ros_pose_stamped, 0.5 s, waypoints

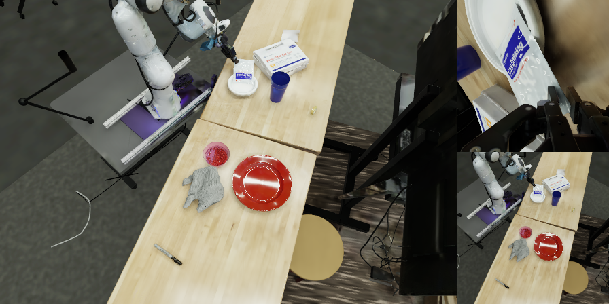R 145 391 49, 71 9 -70, -70 24 -67, 16. Camera 869 -465 1190, -30 34 -89, 74 67 0
pose: {position: {x: 0.1447, y: 0.3907, z: 0.0493}, orientation: {x: -0.583, y: 0.715, z: -0.203, w: 0.328}}
gripper: {position: 0.0158}

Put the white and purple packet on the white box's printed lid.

pose: {position: {x: 0.1563, y: 0.3919, z: 0.0796}, orientation: {x: -0.583, y: 0.716, z: -0.204, w: 0.325}}
gripper: {position: 0.0000}
